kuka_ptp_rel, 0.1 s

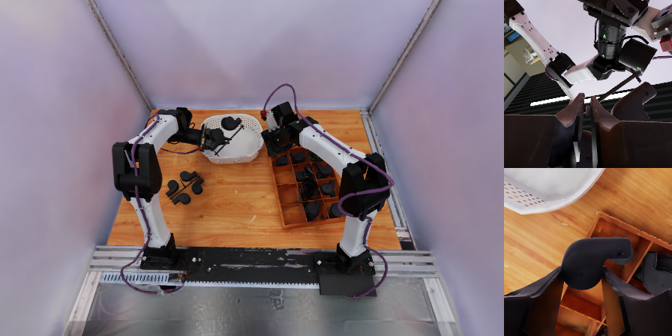R joints 29 111 92 -40 -5 -2, 397 -65 125, 41 34 -85, 56 -83 -6, 40. L joints -3 116 93 -69 78 -63, 355 110 247, -7 -98 -20, 90 -15 41, 4. Camera -110 -2 853, 51 3 -86, 2 -100 -2

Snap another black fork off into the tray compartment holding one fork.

R: PTP_REL {A1 -0.09, A2 0.67, A3 -0.17, A4 0.11, A5 0.15, A6 0.11}
R: GRIP(0.0)
L: PTP_REL {A1 0.04, A2 0.05, A3 0.07, A4 -0.20, A5 0.00, A6 0.18}
L: GRIP(0.0)
